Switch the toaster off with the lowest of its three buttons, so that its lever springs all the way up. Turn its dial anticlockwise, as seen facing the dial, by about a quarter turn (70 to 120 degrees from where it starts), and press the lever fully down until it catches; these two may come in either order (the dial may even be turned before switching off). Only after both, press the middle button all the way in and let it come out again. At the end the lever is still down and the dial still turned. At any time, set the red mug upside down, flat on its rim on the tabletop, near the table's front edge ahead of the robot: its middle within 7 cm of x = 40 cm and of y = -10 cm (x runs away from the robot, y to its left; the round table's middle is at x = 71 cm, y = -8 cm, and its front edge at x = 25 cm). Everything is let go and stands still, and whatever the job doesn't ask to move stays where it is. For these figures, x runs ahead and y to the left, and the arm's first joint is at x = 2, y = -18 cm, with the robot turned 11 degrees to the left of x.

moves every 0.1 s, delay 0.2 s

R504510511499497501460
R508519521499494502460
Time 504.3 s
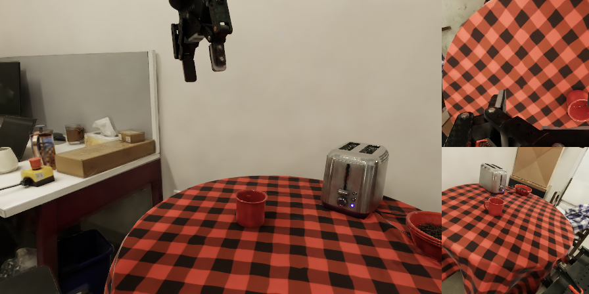C513 R495497355514598489445517582088e408416274

R512528532499491503464
R512525529498492503474
R515525532498491504484
R517523535498490504494
R519524539498489504500
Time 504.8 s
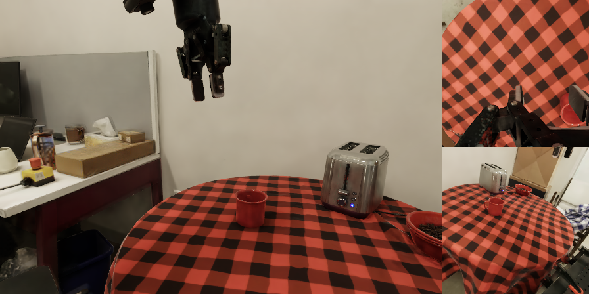C513 R497506362512599489440516578048e414415280

R516519533498491503500
R517521534498490503500
R518523535498489503500
R519525539498488503500
R517521533498490502500
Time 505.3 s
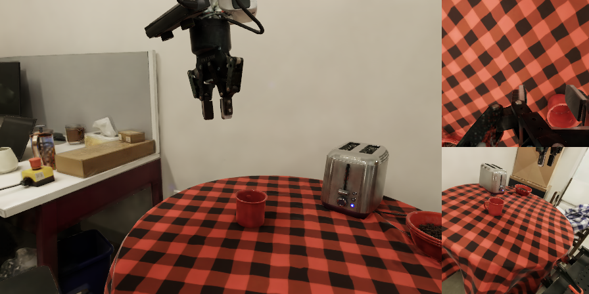C513 R501514372508599489432514572048e424414289

R518522534498490503500
R519523536498490503500
R520526539498489503500
R517521534498491502500
R518523535498490503500
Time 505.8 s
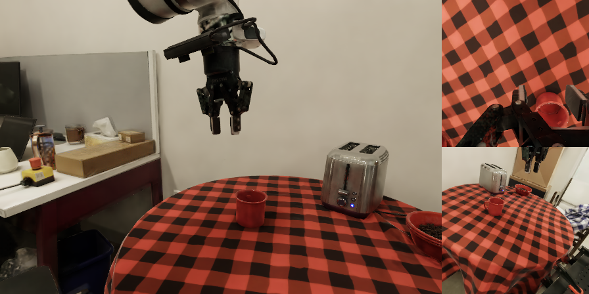C513 R505523382506599488424512564048e435416299

R518524537498489503500
R520526540498489503500
R518521534498491502500
R518523536498490503500
R519525537498490503500
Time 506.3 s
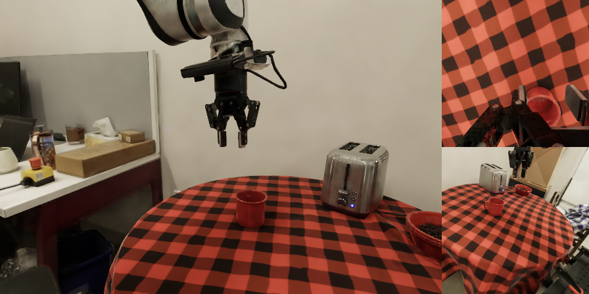C513 R509533393503599486418510556048e446421310

R520527540498489503500
R517522533498491503500
R517523534498490503500
R518523535497490504500
R519525538497489504500
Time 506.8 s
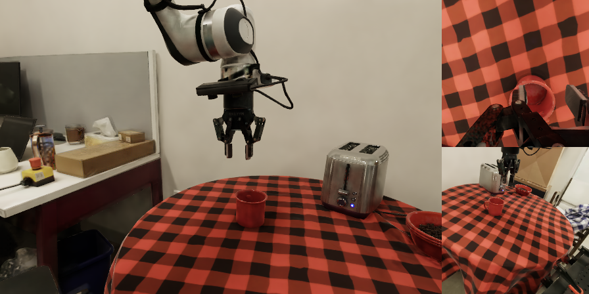C513 R514544405501599485412508546048e456430321

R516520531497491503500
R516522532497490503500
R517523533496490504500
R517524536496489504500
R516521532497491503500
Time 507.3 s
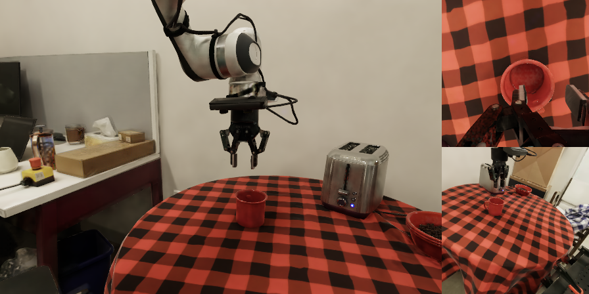C513 R518553416499599484407505536048e463441330

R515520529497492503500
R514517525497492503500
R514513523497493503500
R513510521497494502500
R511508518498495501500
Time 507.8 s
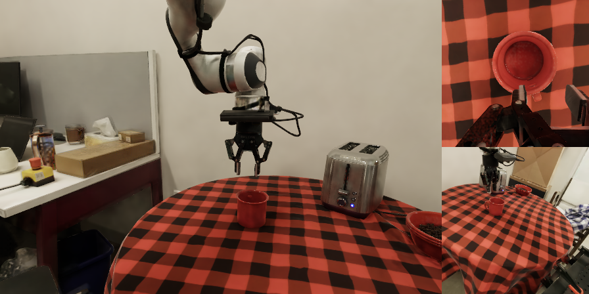C513 R522562425497598482404502528048e468453338

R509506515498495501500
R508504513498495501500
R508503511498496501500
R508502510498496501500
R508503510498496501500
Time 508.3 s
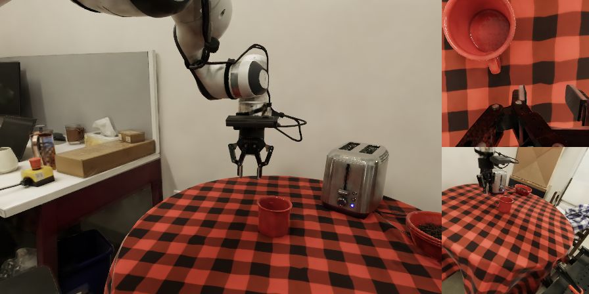C513 R524566430496598481403500524048e470462343

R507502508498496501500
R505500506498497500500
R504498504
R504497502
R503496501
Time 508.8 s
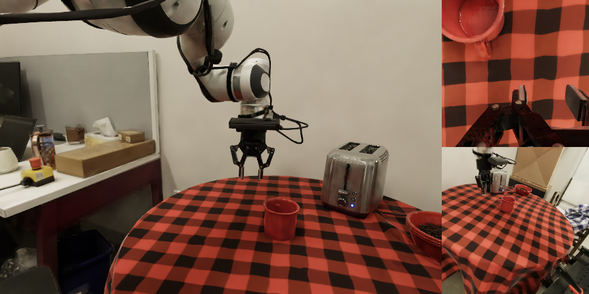C513 R525567432495598481403500522048e470466345

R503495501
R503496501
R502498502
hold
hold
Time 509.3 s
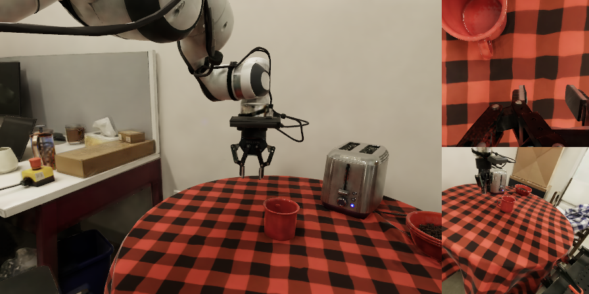C513 R526566432496598479402500521048e470468345

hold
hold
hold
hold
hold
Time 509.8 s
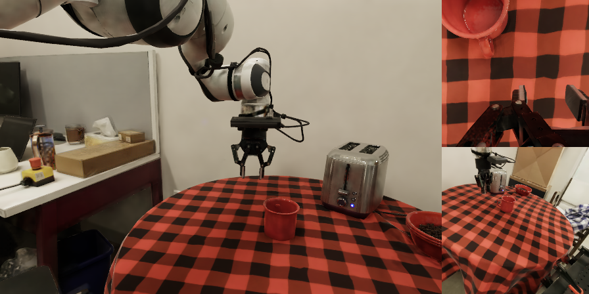C513 R526567433496598479402500521048e471469346

R511499490500497500500
R522500482500494500500
R530500476500492501500
R526500478501494501500
R523500480501495500500
R518500483501495500500
R514500486501495499500
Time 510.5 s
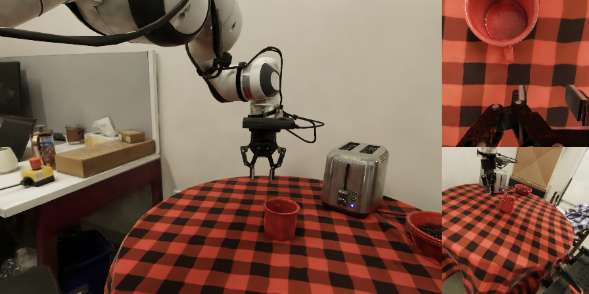C513 R535567426497598478401500513048e473469344

R512500488501496499500
R510500489501496499500
R509500490502497499500
R509500490502497499500
R509500490502497499500
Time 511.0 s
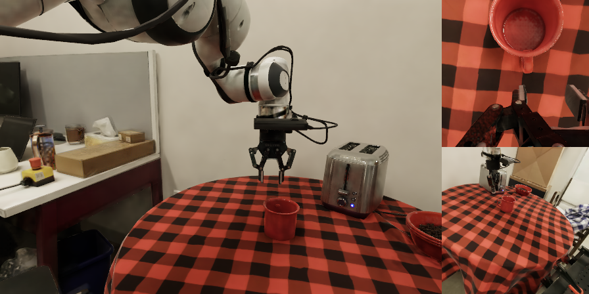C513 R539567423498597477400499508048e475469342

R508500490502497499500
R507500491
R504499493
R502499495
R501499496
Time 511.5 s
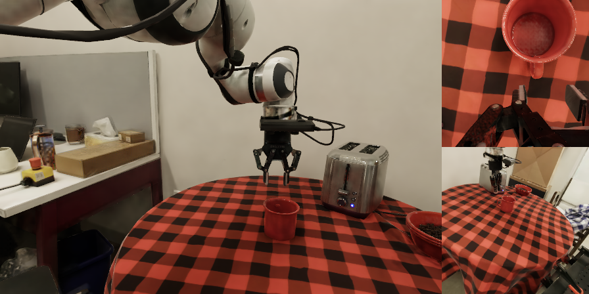C513 R542567421498597478400499506048e476469341

R500499496
R500499496
R500498496
R499499494
R497502493
R495505493
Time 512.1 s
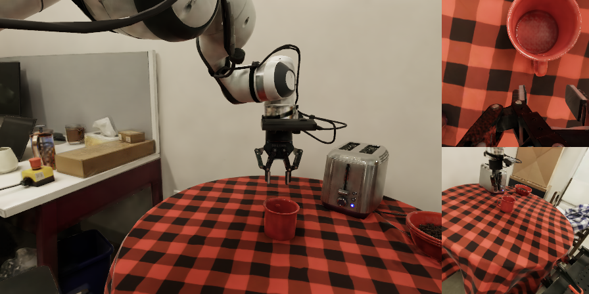C513 R544565421500598480400501505048e476467340

R495507495
R496506498
R498503500
hold
R501499502
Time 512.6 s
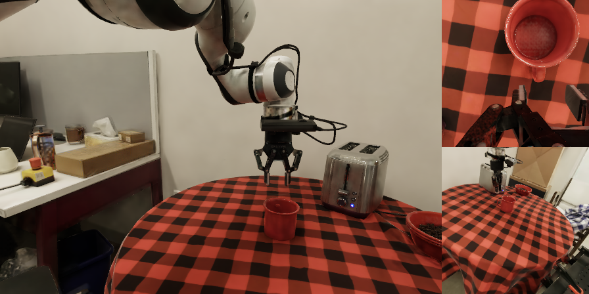C513 R542567419499598479400500505048e476465339

R501499502
R501499502
R501500502
R501500502
R501500502
R500500502
R500500502
R500500502
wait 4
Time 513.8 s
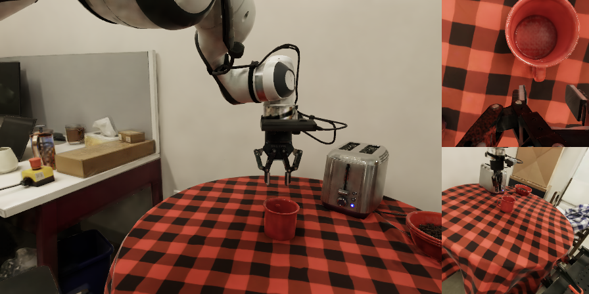C513 R542566419499598479400500505048e476465339

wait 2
R500516497499498501500
R499530495499497501500
R499529495500497500500
R501531495500496500500
R501529495501496499500
R501521495501496499500
R501519495501496499500
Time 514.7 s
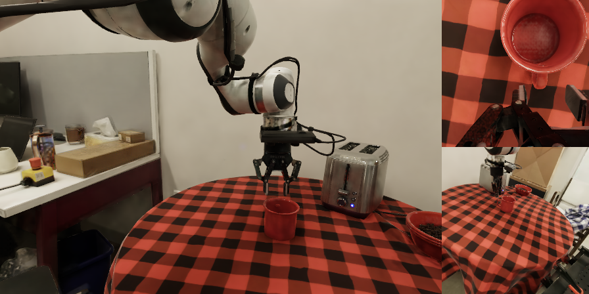C513 R542576418498598478400499504048e477469340

R501517494500496499500
R502513495500497499500
R502509495500497498500
R502505497501497498500
R502502497501497498460
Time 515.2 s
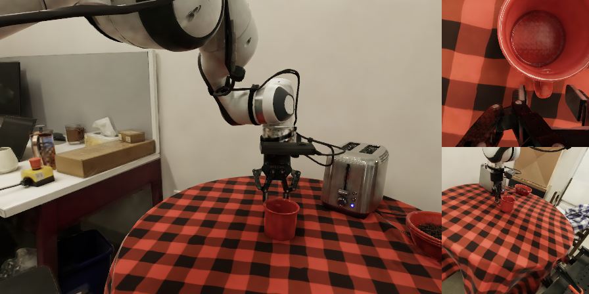C513 R541582417498598478400498503048e478471341

R502501497500497498460
R501501496500497499460
R500500496500498499465
R499499497500498500475
R499497497500499500485
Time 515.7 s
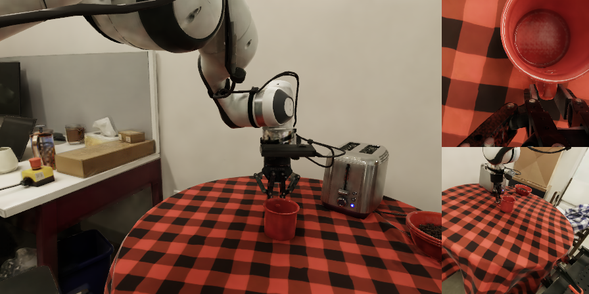C513 R542583417500598479400500501015e478471341

R499497497500500500487
R499497498500500500487
R499497499500500501487
R499497500
R499498501
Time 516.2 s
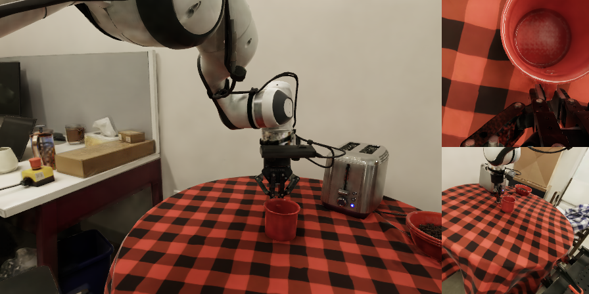C513 R542583416500598478400500500013e478470340

R499498501
hold
R499489500
R499478500
R500479499
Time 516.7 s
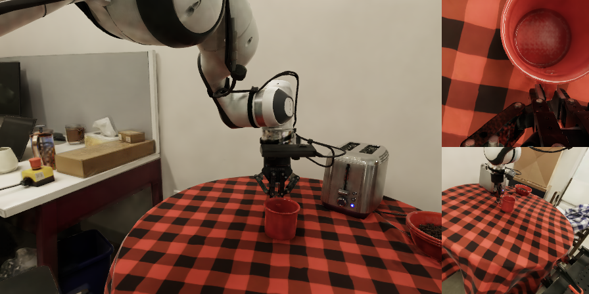C513 R542582417500598479400500500013e478469340

R499484497
R497492496
R496499496
R496501496
R497501497
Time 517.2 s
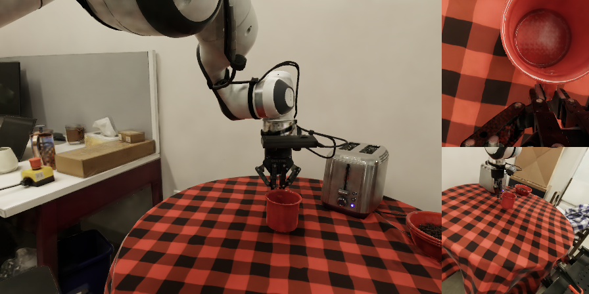C513 R543576417501598480400501500013e477467339

R498500498
hold
hold
hold
hold
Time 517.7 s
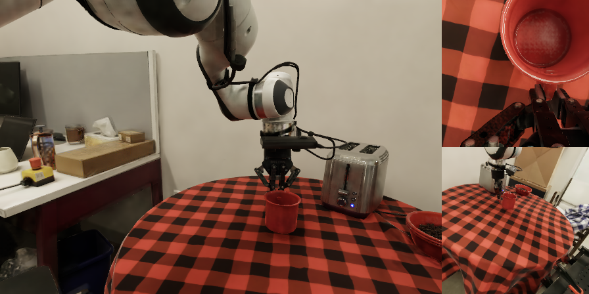C513 R542577416500598478400500500013e477467339

R500499502
R500499502
hold
hold
hold
hold
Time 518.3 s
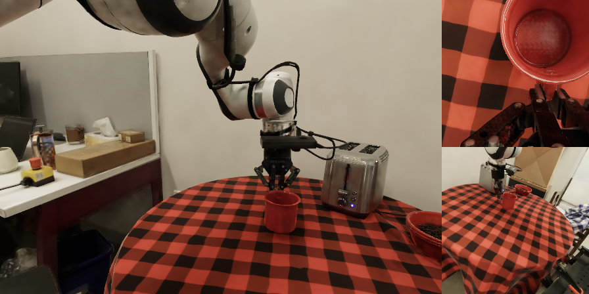C513 R542576416499598479400499500013e478466338

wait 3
R503497498505507499490
R505493496509514498490
R507489494513520496490
R507486489515524495490
R503484486516525495490
R500484485516526496490
R497484483515526495490
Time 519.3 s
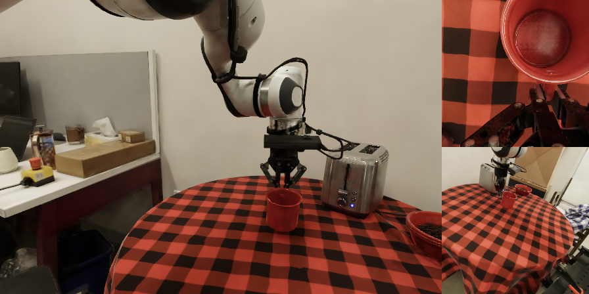C513 R546573416499600493402500520013e478461334

R495485482514526493490
R493486480514526492490
R492487479513526491490
R492487476513526491490
R493486475513527491490
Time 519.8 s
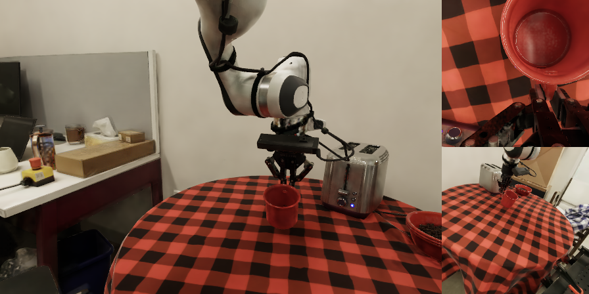C513 R548568414507599511412501548013e476450327

R493486475513527490490
R492486475512527489490
R489487476511526487490
R487487477510525486490
R486487478510525486490
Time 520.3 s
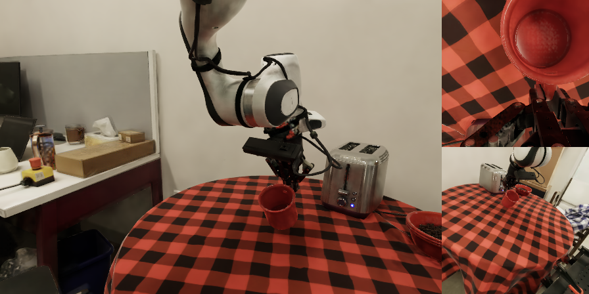C513 R550565408524595520432501573013e468441326

R485487479511525487490
R485487480511524487490
R485488481511524486490
R484491483510523485490
R485495485509523484490
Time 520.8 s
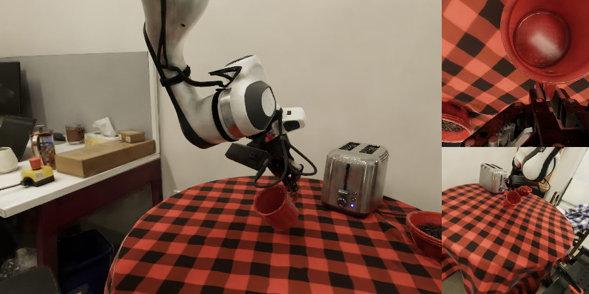C513 R548561401546587517458504591013e451438335

R487498487508523484490
R491499488507523482490
R495498488506523481490
R497497487505523480490
R498497486502523480490
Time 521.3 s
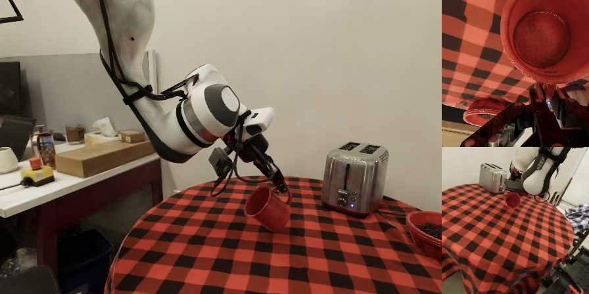C513 R541560397564577506487503599013e425446348

R498496486501524480490
R498495488499524479490
R499494491499523479490
R501493494498523478490
R502493494498523478490
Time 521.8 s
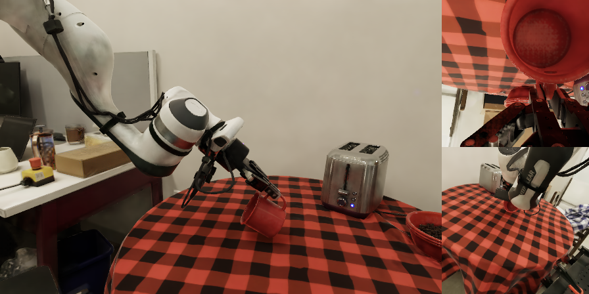C513 R535562392575564483518504598013e402464356

R503494496496523478490
R503495498495522479490
R503496500494522480490
R503497501493522480490
R503499502493522481490
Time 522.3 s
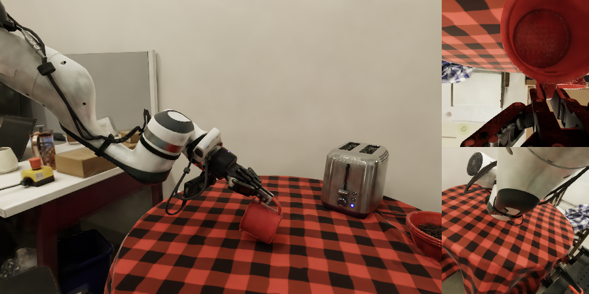C513 R531564390578545456547505588013e393483359

R505501503493522482490
R509501504496516486490e536525514
R512504504498510490490e534513512
R513504503499506493490
R511502502500505494490
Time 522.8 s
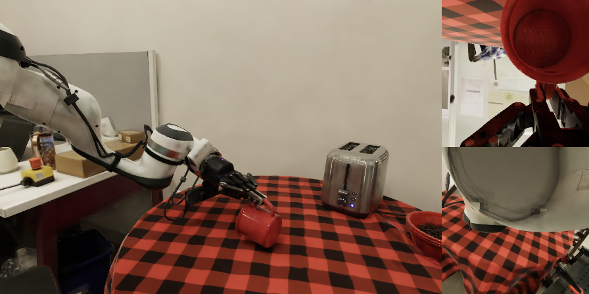C513 R527565389571529436566504575013e396496361

R509502502500504494490
R508505502500503494490e523497506
R508505501500502495490e520496505
R509504501501502496490
R508504500503502498490
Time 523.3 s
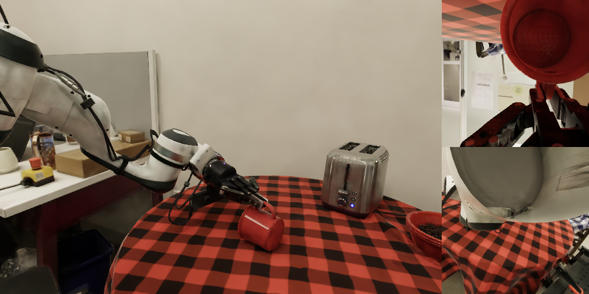C513 R528566390569523431570503571013e402498363

R508504500503501498490
R508504500503501499490
R507504500503501499490
R507504500503501499490
R505504500
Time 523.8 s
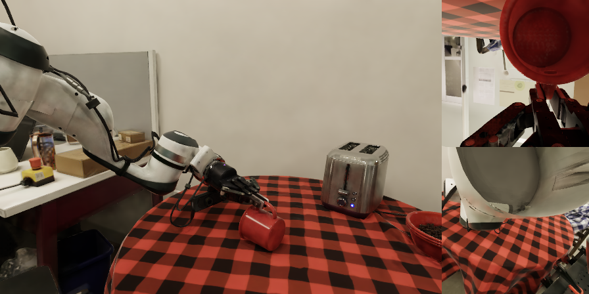C513 R529566390569521430571502570013e404498364

R502504500
R500504500
R499504501
R499504501
R499504501
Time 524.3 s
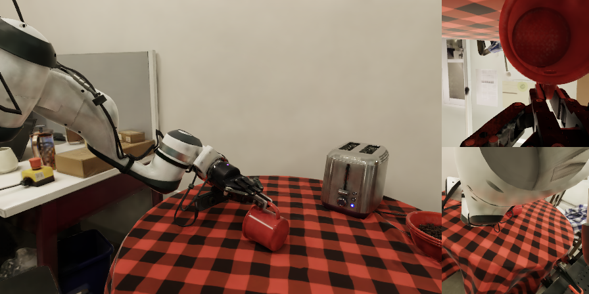C513 R531566390568522430572500569013e407497364

R499504501
R499504500
R499504500
R499504500
R499504500
R499504500500499501521
R499504500500499501521
R499504500500499501520
R499502500500499500518
R501494499500500499509
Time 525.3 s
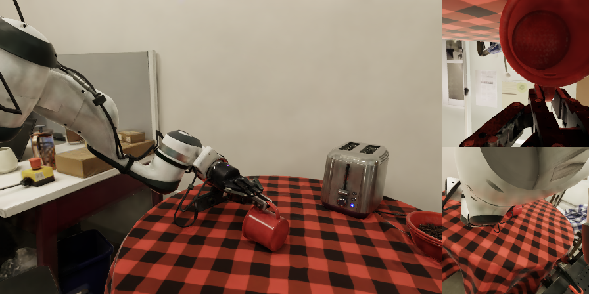C513 R530569390568524431571501570025e407497364

R503490499
R503490499
R502492499
R500495498
R499497498
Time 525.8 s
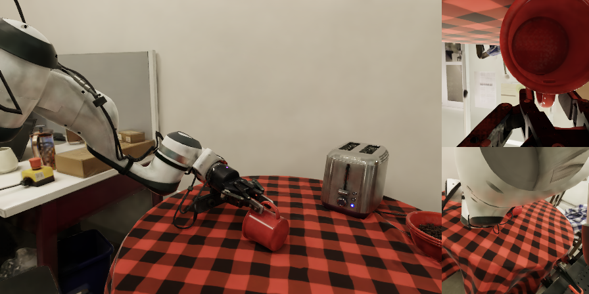C513 R530568390568524431571499570034e407497364

R498498498
R498499499
R499500499505499507500
R500501499511499513500
R502500498516500518500
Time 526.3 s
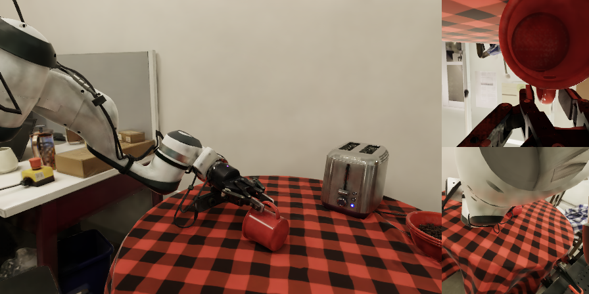C513 R530568390568524431571499570034e407494364

R501498496519501521500
R499498496521501523500
R498500496522501524500
R497502496522500524500
R496504496522500525500
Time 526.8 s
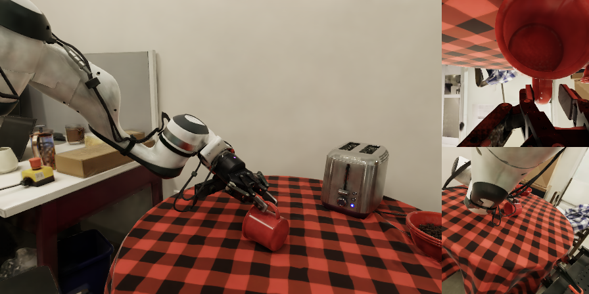C513 R532567390561551440571498570034e408481363

R494506498522500525500e539429480
R493507499523500525500
R493505501523500525500
R493503503524500525500
R493501504524499525500
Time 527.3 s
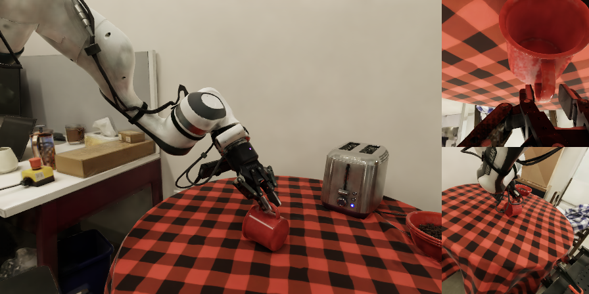C513 R533569387544578455572499570034e418462358

R494499505524499524500
R494498504524499524500
R495496505524499523500
R496495505524499522500
R497494505523499522500
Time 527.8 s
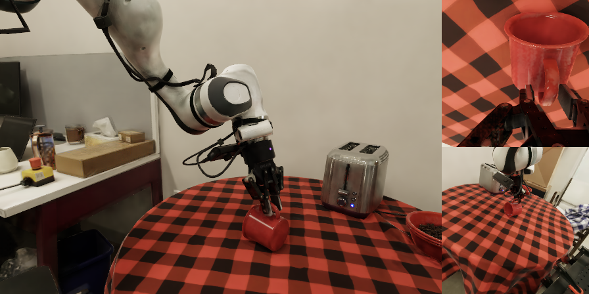C513 R533570387522595476572501569034e432447350

R497494504523499521500
R497494503522499521500
R496494502522499522500
R496494503522499522500
R498493505522499522500
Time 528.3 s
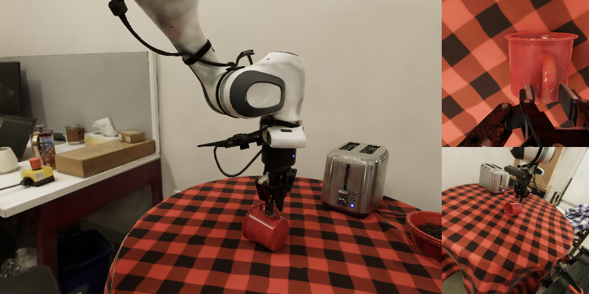C513 R533570386494600507573500569034e450440338

R500492506522499521500
R502493506521499521500
R503494506521498521500
R504496506515498515500
R506500506509499509500e524513494
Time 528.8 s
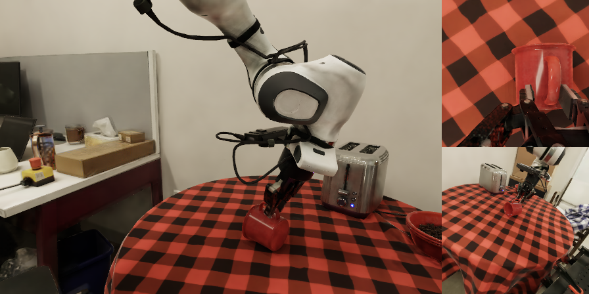C513 R532568386469589533573500569034e461439330

R504503507504499505500
R501504509501499504500
R501503508501499503500
R503503505
R505503502
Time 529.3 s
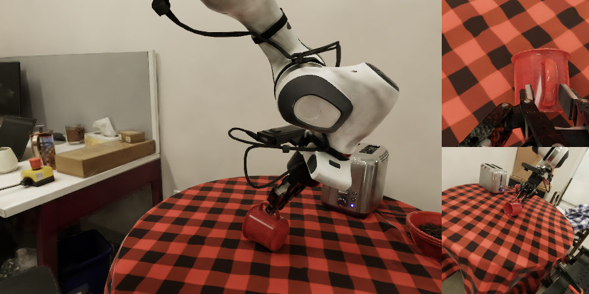C513 R532568386464584540572499569034e466440328

R505503500
R503502500
R501500500
hold
R498498501
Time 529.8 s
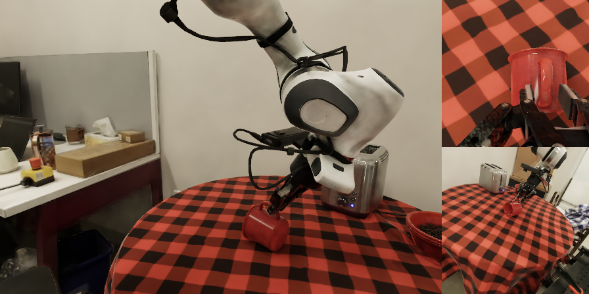C513 R533569387462583540572500570034e468442328

R498498501
R499499500
hold
hold
hold
hold
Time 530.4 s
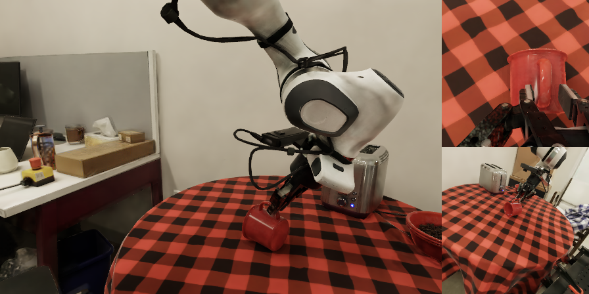C513 R533569387461583540572500570034e468443328

hold
R499499499499500500467
R499499499499500500467
R499499499499500500470
R499499499500499500480
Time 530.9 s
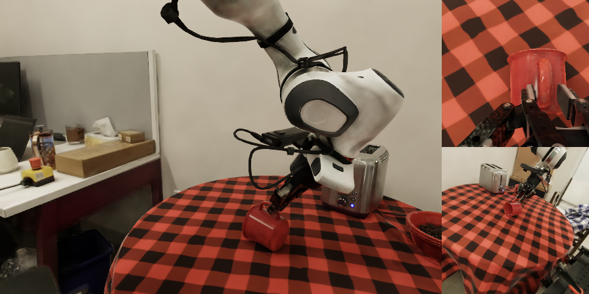C513 R533569387461583540572500569020e468443328

R499499499500499499487
R499499499500499499487
R500499499500499499487
R500499498
R500499498
R500499498
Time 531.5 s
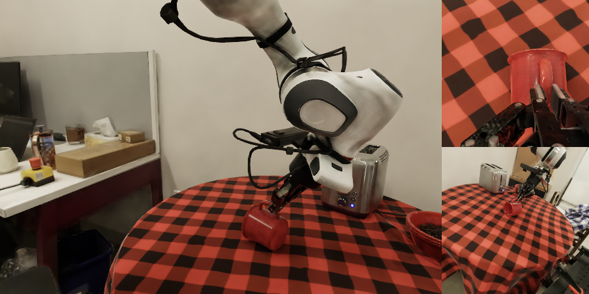C513 R533569388461583540572500569013e468442328

R500499498
R500489498
R499478498
R499480499
R497484499
R495492498
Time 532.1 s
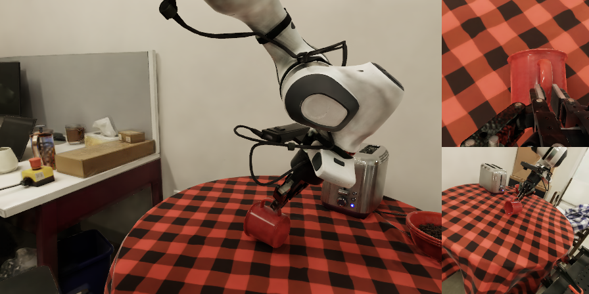C513 R534565388463584540571498570013e467441328

R494498498499501503490
R494501498499501503490
R495501499499501503490
R497500499
hold
